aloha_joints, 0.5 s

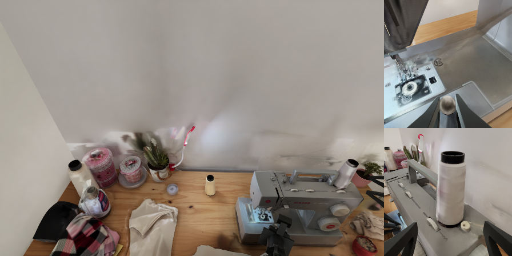R joints 7 -81 21 79 -77 24 55, 535 -538 345, 63 76 -16, 77 -64 0, 71. L joints 13 -1 -61 -74 25 14 -32, 509 -273 109, 80 -40 -45, -45 -89 -1, 17. Torso joints -150. Base. Camera 153 62 877, 79 0 -61, 1 -100 1
[0.233, -0.012, -1.057, -1.288, 0.436, 0.251, -0.566, 0.19, 0.127, -1.420, 0.362, 1.370, -1.350, 0.424, 0.967, 0.79, -0.150, 0.000, 0.000, 0.000]

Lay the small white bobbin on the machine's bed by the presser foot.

[0.256, -0.011, -1.083, -1.263, 0.474, 0.227, -0.564, 0.02, 0.127, -1.420, 0.362, 1.370, -1.350, 0.424, 0.967, 0.80, -0.150, 0.000, 0.000, 0.000]
